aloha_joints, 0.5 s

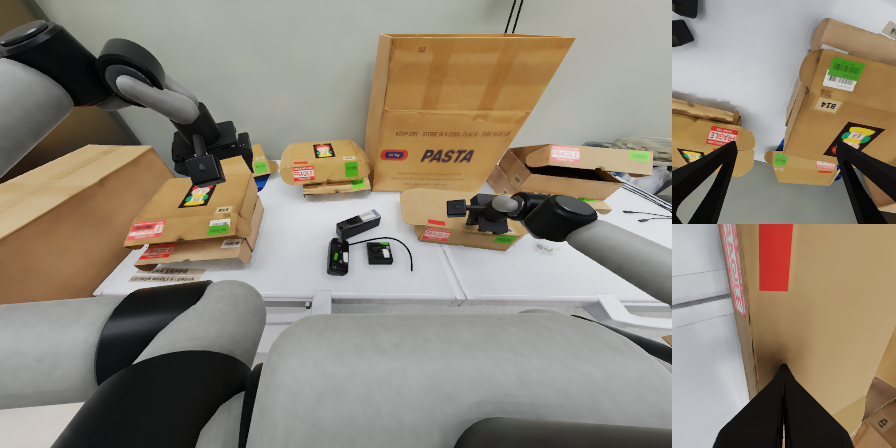R joints 45 88 65 -144 3 39 -65, 455 -342 84, 43 -6 -90, 89 -14 44, 0. L joints 27 102 74 -117 27 -51 -99, 430 293 271, 27 1 -96, -33 94 -8, 89. Torso joints 638. Base. Camera 63 60 488, 70 0 -72, 0 -100 0
[0.464, 1.779, 1.291, -2.041, 0.467, -0.894, -1.730, 0.99, 0.791, 1.535, 1.141, -2.516, 0.051, 0.679, -1.142, 0.00, 0.638, 0.000, 0.000, 0.000]

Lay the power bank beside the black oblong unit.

[0.464, 1.779, 1.291, -2.041, 0.467, -0.894, -1.730, 0.99, 0.735, 1.516, 1.255, -2.518, 0.057, 0.679, -1.285, 0.00, 0.638, 0.000, 0.000, -0.001]
